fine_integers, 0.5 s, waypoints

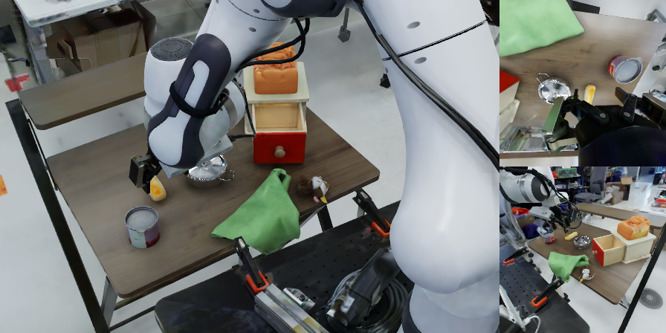R 580 208 81, 18 6 -98, -23 97 2, 87. Camera -317 436 954, 67 -31 -68, -42 -91 0
58002,20846,8071,-3374,29383,589,8737

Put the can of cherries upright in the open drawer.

52360,27673,8271,-4417,28141,598,8757
